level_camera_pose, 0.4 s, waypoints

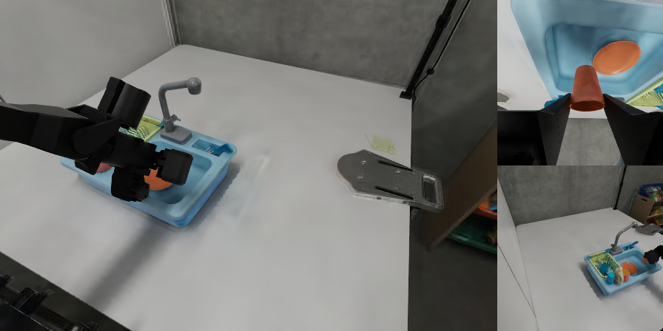R -182 413 416, 22 79 57, -93 0 36, 38. Camera 576, 1 71 71, 100 -1 0
R455603354522579557407500536038

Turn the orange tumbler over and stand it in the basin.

R454617353521579557406500535033
